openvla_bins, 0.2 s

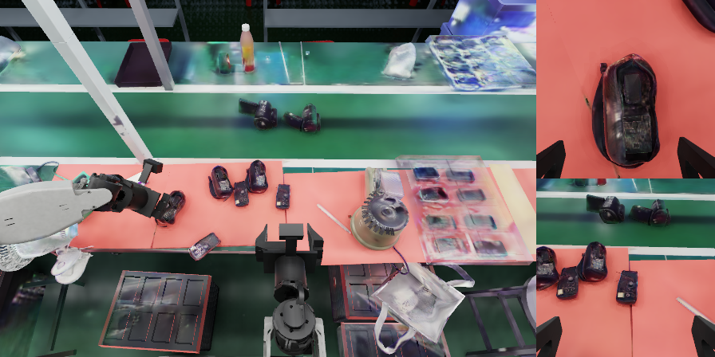R 43 113 591, 1 -60 80, 100 0 -2, 89. L -313 65 754, 15 17 97, 92 33 -20, 78. Camera 766, 0 -53 -85

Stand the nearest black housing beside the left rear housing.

128 128 128 128 128 128 252 131 132 127 132 123 116 224
